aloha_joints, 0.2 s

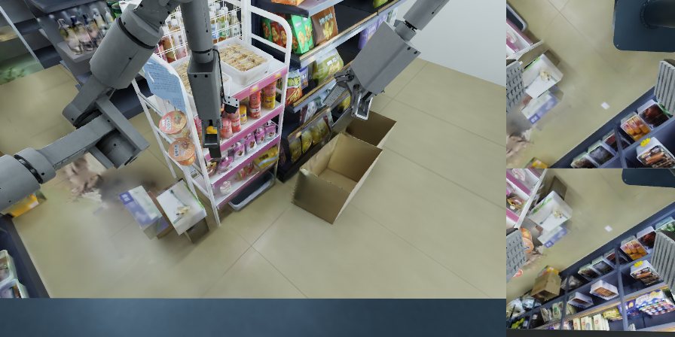R joints -13 42 33 -89 108 78 140, 505 -187 296, -3 42 -91, -100 -5 0, 81. L joints 3 104 -65 -76 -60 132 2, 449 79 268, -1 0 -100, -100 -4 1, 81. Torso joints 372. Base. Head 0 52. Camera 56 -6 666, 62 0 -78, 0 -100 0
[0.059, 1.822, -1.135, -1.332, -1.054, 2.302, 0.040, 1.00, -0.229, 0.741, 0.571, -1.547, 1.889, 1.365, 2.441, 1.00, 0.372, 0.000, 0.000, 0.000, 0.000, 0.901]

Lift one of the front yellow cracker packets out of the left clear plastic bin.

[0.059, 1.822, -1.135, -1.332, -1.054, 2.302, 0.040, 1.00, -0.229, 0.741, 0.571, -1.547, 1.889, 1.365, 2.441, 1.00, 0.372, 0.008, -0.006, 0.009, 0.000, 0.901]
